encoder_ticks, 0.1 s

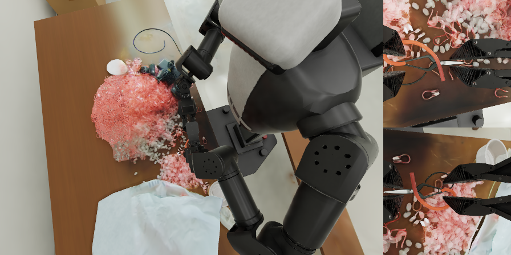R joints 12 -38 33 -134 15 45 49, 238 -33 104, 11 63 -77, 98 -18 0, 8. L joints -39 45 -78 -136 -7 72 -53, 250 54 109, -5 -31 -95, -98 17 0, 21. Camera 299 184 943, -9 -27 -96, -95 31 0
2190,1612,2418,526,2217,2554,2610,8,1605,2561,1159,505,1966,2864,1449,21

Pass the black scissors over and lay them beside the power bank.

2190,1612,2418,526,2217,2554,2610,0,1599,2566,1162,493,1967,2874,1440,22
